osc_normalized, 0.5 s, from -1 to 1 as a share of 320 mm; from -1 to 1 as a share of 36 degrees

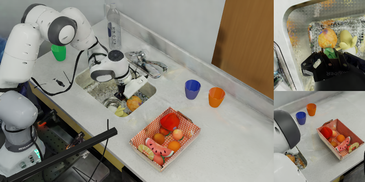R 555 -78 -70, 19 -4 -98, -98 8 -19, 42. Camera -265 -872 1288, 49 44 -75, 67 -74 0

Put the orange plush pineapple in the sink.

[0.003, -0.002, -0.013, 0.003, 0.012, 0.004, 0.95]
